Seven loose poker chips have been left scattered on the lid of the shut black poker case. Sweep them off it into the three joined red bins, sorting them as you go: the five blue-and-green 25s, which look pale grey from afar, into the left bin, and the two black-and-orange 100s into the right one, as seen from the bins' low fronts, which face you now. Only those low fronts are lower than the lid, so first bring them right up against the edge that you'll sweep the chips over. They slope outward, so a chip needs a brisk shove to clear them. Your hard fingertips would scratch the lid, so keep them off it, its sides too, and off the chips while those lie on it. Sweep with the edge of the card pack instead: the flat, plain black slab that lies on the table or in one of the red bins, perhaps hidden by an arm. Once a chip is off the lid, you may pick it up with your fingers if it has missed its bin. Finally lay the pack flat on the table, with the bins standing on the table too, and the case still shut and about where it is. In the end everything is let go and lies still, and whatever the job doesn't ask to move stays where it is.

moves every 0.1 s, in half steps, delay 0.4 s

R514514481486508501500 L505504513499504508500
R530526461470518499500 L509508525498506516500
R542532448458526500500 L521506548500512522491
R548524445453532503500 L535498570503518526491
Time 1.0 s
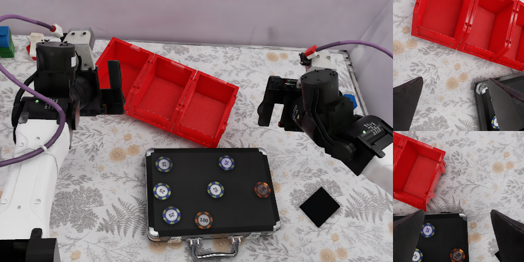C559 R577664365496559580600501504090 L482672365525563574595470493091

R552518447451536507500 L542490581507520527488
R556520443449538509500 L544488583509520529494
R552520443451536509500 L542490583509520527490
R548520443453534509500 L542490583511520527493
R544518442455532511500 L542492583511520525489
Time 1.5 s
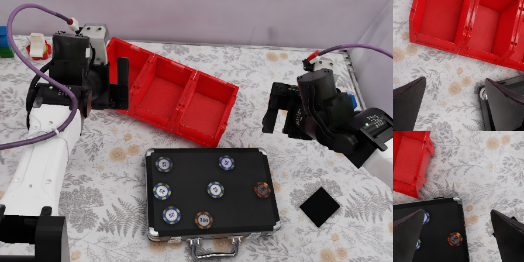C559 R583669357505575567600501492090 L487675373524566571597480487081

R542514446456530514500 L544494581513518526493
R542512448456530516500 L542506577510516521491
R542512448458530518500 L541522573508514519495
R540512448458530518500 L527544551501510514500
R538512448458530520500 L515564532493506509500
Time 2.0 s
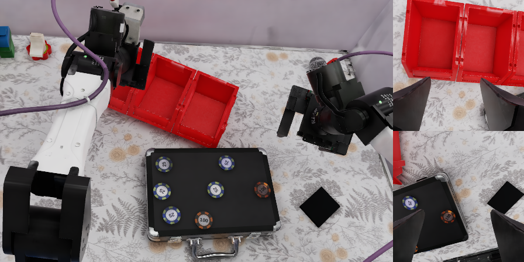C559 R592673349511590542596501471090 L496675389524566572596494473065

R537512450460528522500 L505560515491504507500
R535510449460528522500 L503544512493502505500
R535510449461528524500 L503516512
R536514447461526524500 L505496515
R536522447461526526500 L505484513506502501500
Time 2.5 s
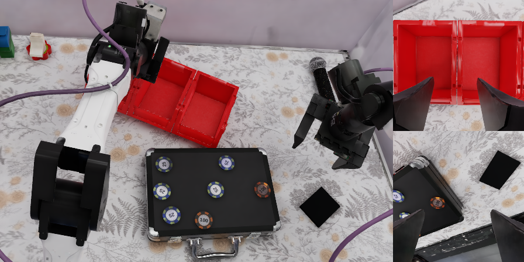C559 R600676342507598518588502453090 L501686397523569568595501467061

R538530446461526528500 L505482513506502501500
R539544454467524529500 L505486513
R538554464471522529500 L505486511
R534568467477518526500 L505488511
R525570476482512520500 L504496504
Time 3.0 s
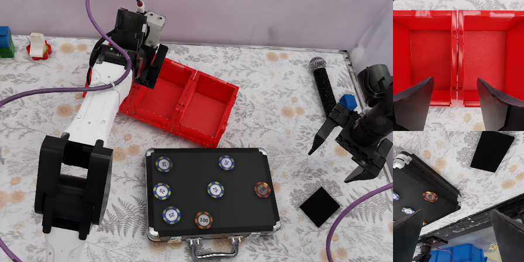C559 R609679337495600501577504436090 L501690397522571566595501467061

R516566480486508517500 L504502502
R509554487491506513500 L504504498
R507538491495504510500 L502504498
R501530490493502507500
R497524488493498507500
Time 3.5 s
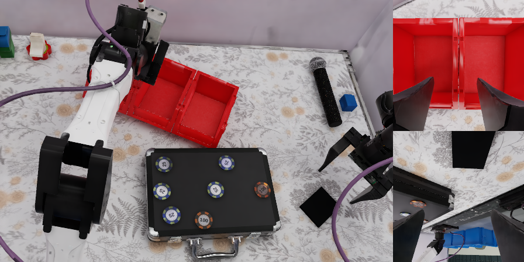C559 R617691331482597487566502425090 L501687399522570568594502467061

R496524483491498507500
R496524479489498507500
R498520482489498505500
R498518482491498505500
R498518482491500505500
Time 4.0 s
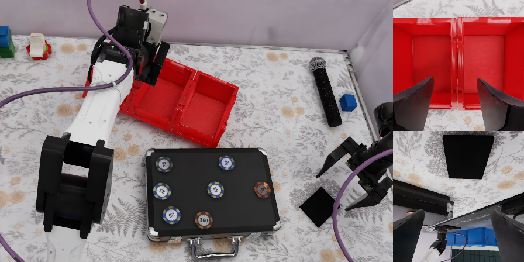C559 R618698330479597486564503423090 L502688399523570568594502466061

R498516480491500505500
R498510484491500505500
R497504488491500505500
R497502488493498505500
R497500488494498503500
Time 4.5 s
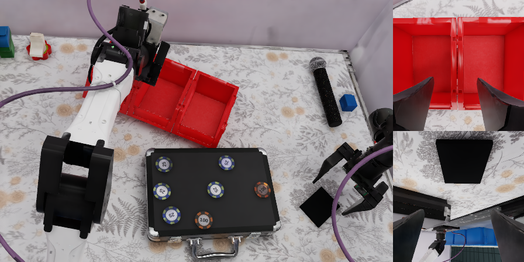C559 R618701328478596484564501423090 L502688399523570568594502466061

R497498488494498503500
R497498488494500503500
R497498488494500503500
R497498488494500503500
R499498490
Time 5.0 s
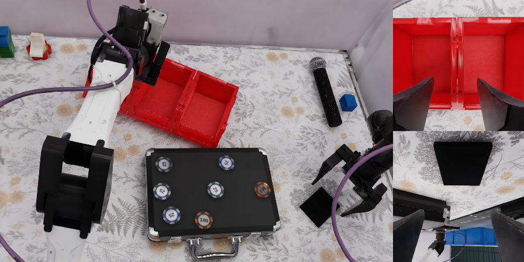C559 R618702328478596483564501423090 L502688399523570568594502466061

R499498492
R500498496
R500498498
hold
hold
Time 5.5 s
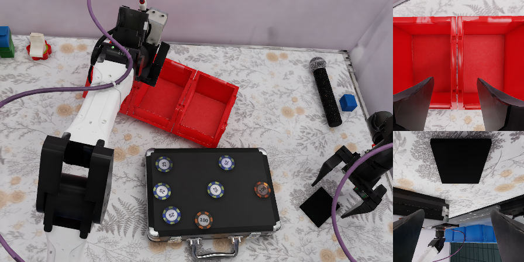C559 R618702327476595480564500423090 L501688399523570567594502466061

hold
hold
hold
hold
hold
L500496502
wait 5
R501528508506500499500 L502528500496500502500
R502554516510500497500 L504558500490500501500
R502562518510500497500 L502568500488500503500
R502570516508500499500 L502594498482500502494
R503574512504500498500 L501614494478500504494
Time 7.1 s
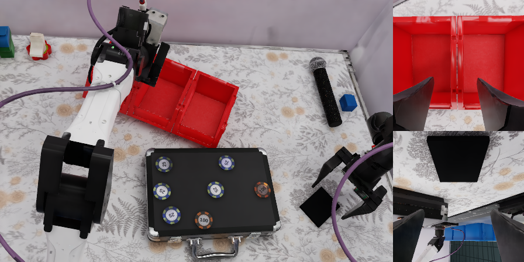C559 R618702326476595480564500423090 L501689398523570567594502466061

R502568502500500500500 L501590494482500502484
R500558500 L500560496488500503488
R501536506 L502526498494500501480
R501520510 L502512498498500502488
R501510512504500498460 L502512498498500500460
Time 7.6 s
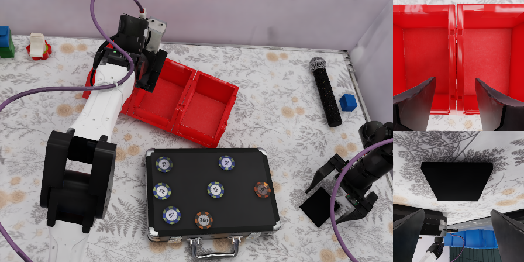C559 R618714325476595479564500423090 L501700398522576562594500466052

R501508508502500498460 L502512498498500500468
R502508504500500498460 L502512498498500500479
R502506502500500498460 L502512498498500500480
R500506502500500498460 L502512498498500500480
R502506504500500498460 L502512498
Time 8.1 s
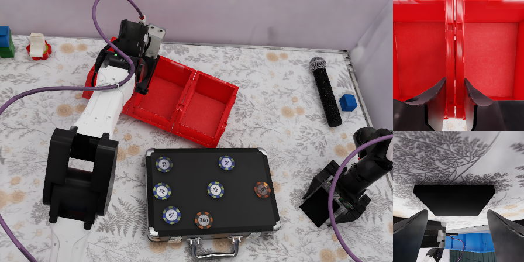C559 R618717325476595480564500423066 L501702398521576561594500467022

R502506502 L502512498
R502506502 L502510498
R502506502 L502510498
R502506502 L502510498
R503480492494502497490 L502510498
R506452481488502495490 L502510498
R507418489497504486490 L500486500502500500490
R510386499508504477490 L500460500506500499490
R510372503521504468490 L496452498506494499490
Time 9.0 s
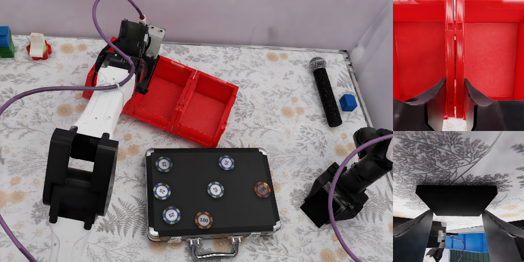C559 R618717325476595480564500423066 L501702398521576561594501467022

R506370501530502463490 L490442495506488499490
R503384490528502461490 L505446494502480498490
R506396484524504460490 L519448492500470498490
R501402492526504464490 L541448488500464498490
R496400498531500469490 L558448486500462496490
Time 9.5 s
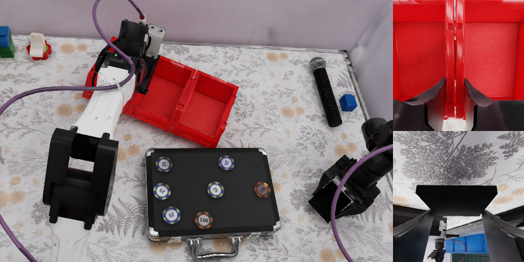C559 R619704327486598488563499423066 L501702398521576561594501467022

R498422500524500478490 L563450476502462496490
R502444496518502486490 L560450468504464496490
R509466495509504491490 L550454459506464497490
R509476495505504492490 L542456448504464496490
R504476496505502494490 L540456442504466496490
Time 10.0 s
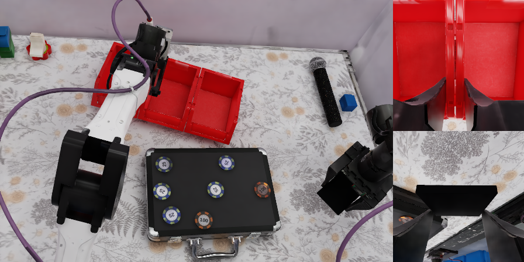C559 R617689327504600504565500424066 L509702395511578562598501481022

R504476496507502495490 L542458442504468496490
R502476498507502495490 L544460446504474496490
R502480500506500497490 L541464450504478496490
R500486502 L526462464504484496490
R500496502 L513466471504486496490
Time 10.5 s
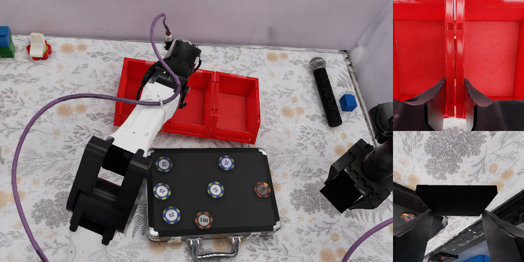C559 R618688326507600505564499423066 L521702387500578563600501498022

L505470472504488496490
L501474472504490496490
L505476470504490496490
L509482473502492496490
L511488475502494496490
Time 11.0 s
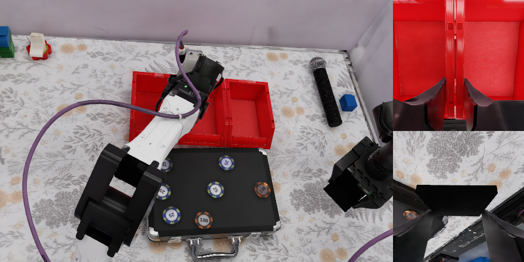C559 R618685326509599508564500423066 L527702380496577563600501505022

L510488479
L508494481
L506500481496498498490
L506506481
L506512479494498497490
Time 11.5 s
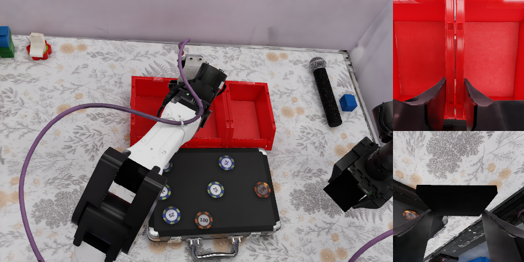C559 R618685326509599508564500423066 L527702378494576565600501508022

L506514479494498497490
L506514479492498497490
L506514479492498497490
L506514479492498497490
L506514479492498497490
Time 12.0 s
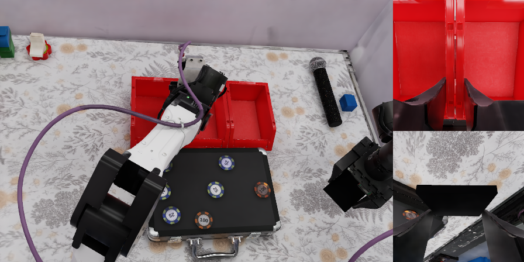C559 R618685326509599508564500423066 L527702377494575566600501508022

L506514481492498497490
L506514481490498497490
L506514481490498497490
L506514481490498497490
L506514481490498497490
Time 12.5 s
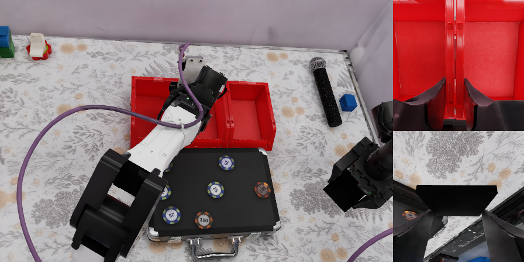C559 R618685326509599507564500423066 L527702377494574567600501508022

L506514481492498499490
L503494490498498498490
L500474502504500496490
L498470498
L497466494502498498490
L501466490
L505466488502496498490
L508474485
L508480483
L505482486
L503488488
L501494490
L499500488500498500490
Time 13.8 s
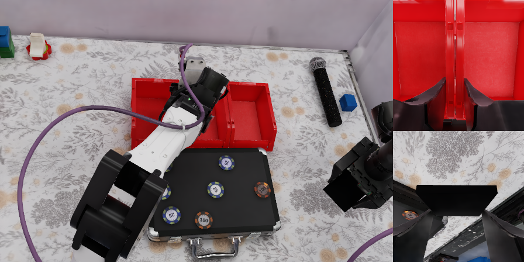C559 R618685326509599507564500423066 L528702376493574566600501509022

L499506488
L499506488
L499506488
L499506490
L499506490
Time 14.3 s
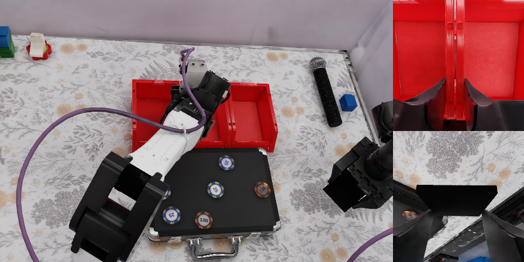C559 R618685326509599507564500423066 L528701375493573568600501510022

L499506490
L499506490
L499506490
L499506490
R491498507511496487490 L499500488
R480496514521490476490 L499494486
R464494514532482467490 L499492486
R460488514540480464490 L500490484
R460482514546480464490 L500490482
R462478518548480465490 L500490480
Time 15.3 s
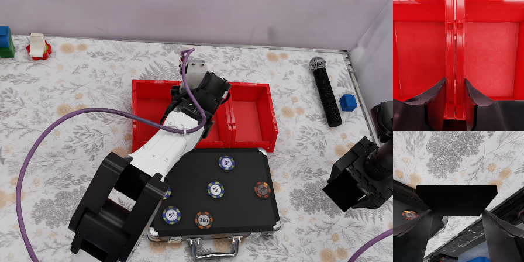C559 R616685326511599509567499426066 L528701375493573568600501510022

R462480520550480467490 L500490480
R464482520549482469490 L502492480
R464482520553482473490 L502496480
R462478520555482477490 L500500480
R460474522556482480490 L500504480
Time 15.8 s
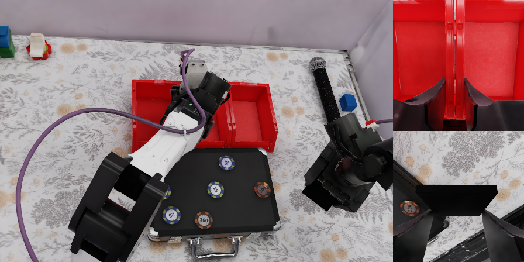C559 R603685326524592532582499443066 L528701375492573568599501510022

R458472522558480482490 L500506480494500499490
R458472522560480484490 L500506482492500499490
R456470522560480488490 L500506482492500499490
R458466522559482492490 L500506482492500499490
R459462524557486496490 L500506482492500499490
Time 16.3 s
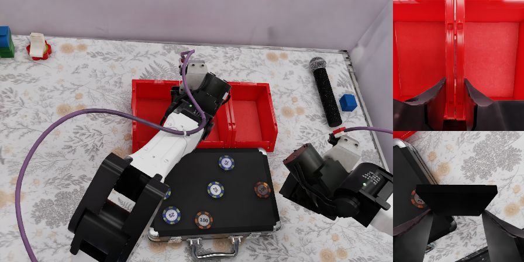C559 R591685325526578558592498462066 L528701375492572569599501510022

R468462523553488497490 L498506482492500499490
R480470518542492498490 L498506482492500499490
R493476513534494498490 L498506482492500499490
R501480510526496497490 L498506482492500499490
R503482506524498496490 L498506482492500499490
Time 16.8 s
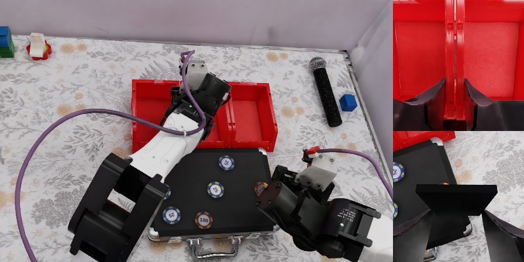C559 R581686324517559579598500479066 L528701375492572569599501510022

R504484504522498496490 L498506482492500499490
R502486502521498496490 L498506482492500499490
R504486502519498496490 L498506482492500499490
R507482507518500498490 L498506482492500499490
R509480509516502500490 L498506482492500499490
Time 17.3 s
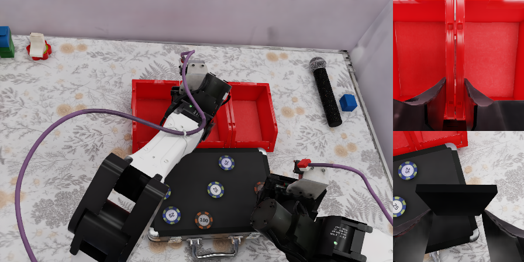C559 R578687323513551585599500486066 L528701375492572569599501510022

R511478511514504499490 L498506482492500499490
R511476511514506501490 L498506482492500499490
R511476511514506499490 L500506482492500499490
R511476511514506499490 L498506482492500499490
R509478509512504501490 L498506482492500499490
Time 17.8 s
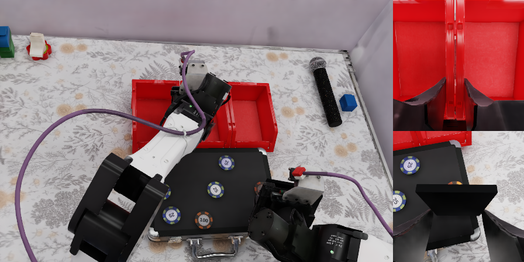C559 R577688322510549586599498489066 L528701375492572569599501510022

R507484507508504501490 L498506482492500499490
R506494505 L498506482492500499490
R504502502 L498506482492500499490
R502504500 L498506482492500499490
R500506500 L498506482492500499490
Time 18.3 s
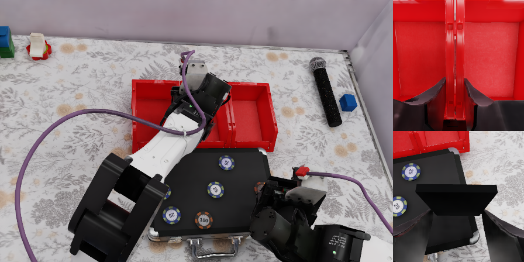C559 R578685323512545589599500487066 L528701375492572569599501510022

R500506498 L498506482492500499490
R500506498 L498506482492500499490
R500506498 L498506482492500499490
R500506498 L498506482492500499490
R500506500 L498506482492500499490
R500504500 L498506482492500499490
R500504498 L498506482492500499490
L498506482492500499490
L498506482492500499490
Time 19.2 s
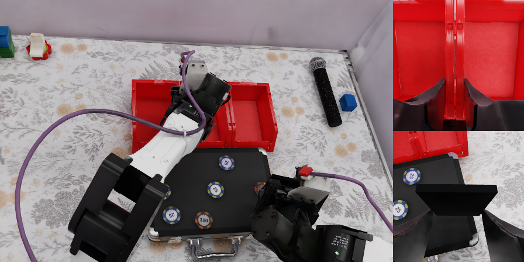C559 R578685324512543589599500486066 L528701375492572569599501510022

R486502501508494503490 L500506482492500499530
R472502503517488508490 L498506482492500499530
R472518503515488508490 L498506482492500501527
R477526506514492505490 L498486504
R483520508511498507490 L500440524516500498500
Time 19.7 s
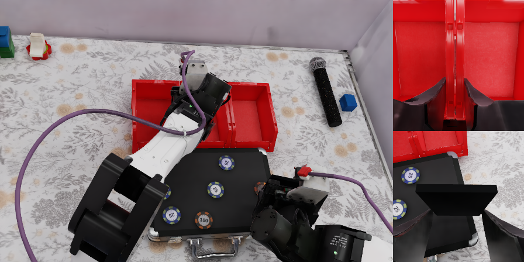C559 R578685324513544589599499486066 L528701375492572569599501511023

R485522509510500505490 L501408530525500493500
R489516507508500505490 L501396532527500491500
R485510507508498505490 L501372530531500489500
R485506507508496505490 L499364528533500489500
R483506506508496505490 L500372524531500489500
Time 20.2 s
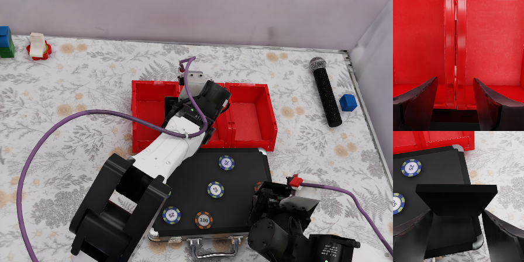C559 R577693323509541591600499491066 L529705369492578562599502510050

R474506513506490505490 L496372522531500489500
R466504521504484504490 L494372519531500489500
R464504518502482504490 L494386517529500491500
R466502535502472504490 L500396516525504491500
R473500551500464504490 L508408517523508488500
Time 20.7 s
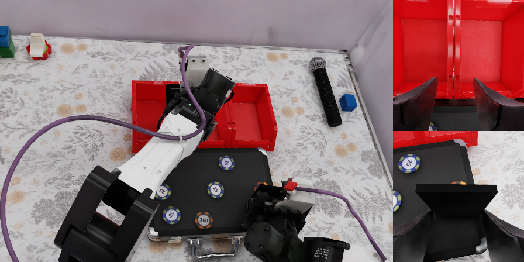C559 R576696324507539592600500492066 L529688370497570571599494510050

R491502571500464504490 L483430506517508488500
R502504579500464500490 L458444494513508487500
R501506564500466498490 L447452491511508489500
R491510567498472496490 L427458490509506491500
R479514572497476494490 L424462492509506491500
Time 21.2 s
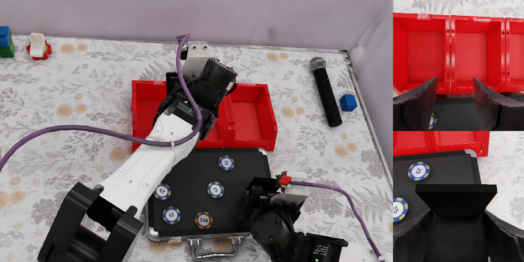C559 R574696332499536593600501501067 L530676369503565576599487507050

R476518580493480493490 L425472486507508491500
R487526583485486488490 L421474482507508491500
R498536578479490486490 L421470482509510489500
R509544573476494481490 L423470482509510491500
R506514543481496486490 L427470484511510491500
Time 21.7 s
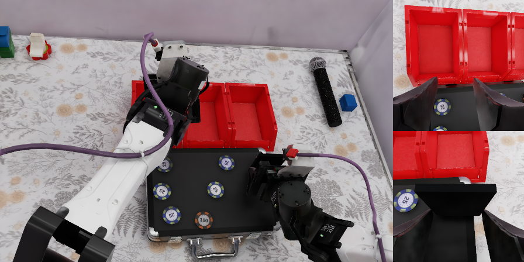C559 R577696347494535594600500506067 L517674362508567574598480507050

R505484513487496491490 L431472487511512491500
R503454488494496497490 L433478483509512491500
R501446488 L447480491509512495500
R472438481504498504490 L443480488509512495500
R440430482509498509490 L438484482507512495500
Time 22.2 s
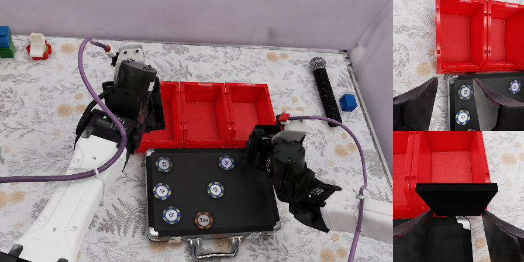C559 R578696361498540592600497504067 L501672355513568572596473508050

R416424479513498513490 L426488474505512492500
R402430476513498513490 L418486472505508492500
R408444476511502513490 L422486474505510492500
R410460475509504511490 L426488472505510494500
R435476483505504509490 L448490483506512497500
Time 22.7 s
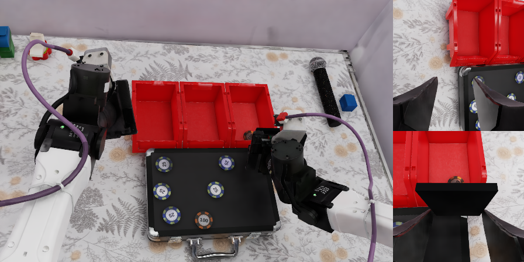C559 R574693356498544590600493506066 L488671351518568571594467507050

R436482481505504509490 L447492487506508499500
R432478481505504509490 L445490490508504499500
R412472477505504511490 L431486491508498499500
R424472480505500511490 L442486494510498501500
R430474481505502511490 L468486499510504503500
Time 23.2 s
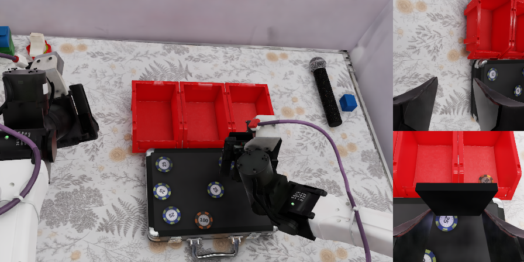C559 R559690350496542591599493508066 L475670345522568570592461509050

R434478479505504509490 L492486503510510505500
R416478473505504509490 L495488506510510505500
R426478476505500509490 L495490508510508505500
R436476481503500508490 L495488510510506505500
R451474491505502511490 L493490509510506505500
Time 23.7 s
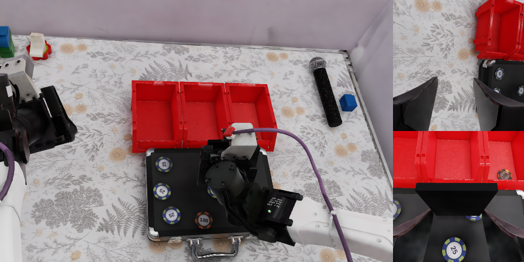C559 R547689345496541591599493508066 L466670343520567571590458514050

R446470494505502511490 L493490509508504505500
R446472492505500511490 L491490509508502505500
R451474489505498511490 L493492507
R459476492505500511490 L495494506
R464476496505500511490 L498496504
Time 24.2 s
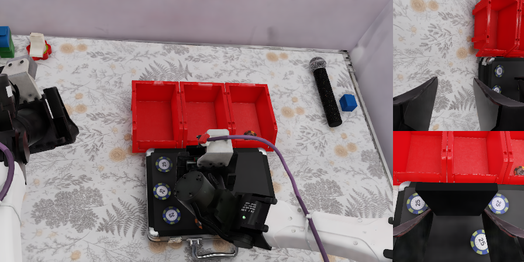C559 R535689341494541591599494509066 L466669343522566571591459509050

R466474499505500511490
R466474499505500511490
R472474499505500511490
R470474497505500511490
R470474497503500510490
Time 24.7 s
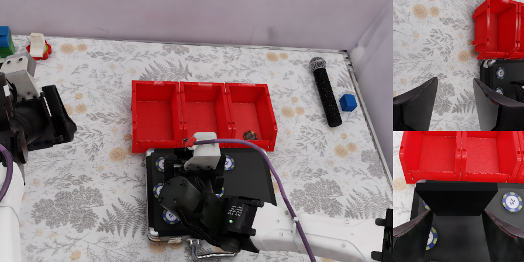C559 R529689338492541591599494511066 L466669344522565573592461508050

R472474499503500510490
R476474500503500510490
R484476500503500508490
R484478502503500508490
R484476502505500509490
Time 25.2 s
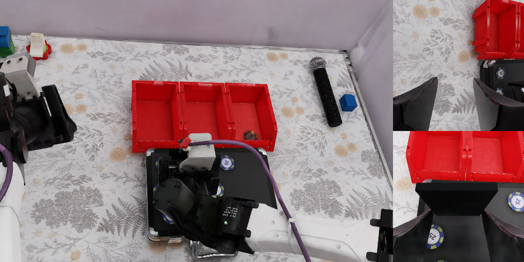C559 R527688338491540591599495511066 L466669344522565573592461508050

R482476502505500509490
R484478502503500508490
R486482503503500508490
R492490501
hold
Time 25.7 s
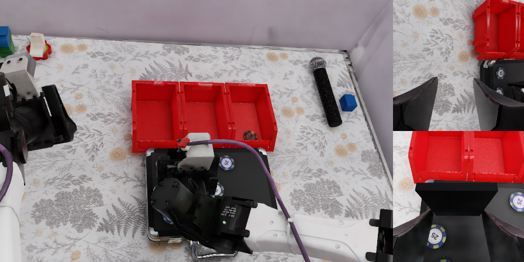C559 R526687338491540591599496511066 L466669344522565573592461508050

hold
hold
hold
hold
hold
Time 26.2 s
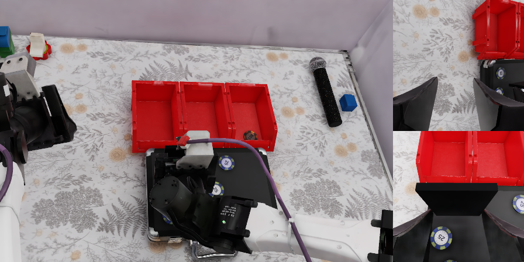C559 R524685338490538592599499511067 L466669344522565573592461508050

R502504498
R483506494502504500490
R463508488504508504490
R459526488504508502490
R467544487
R492550495
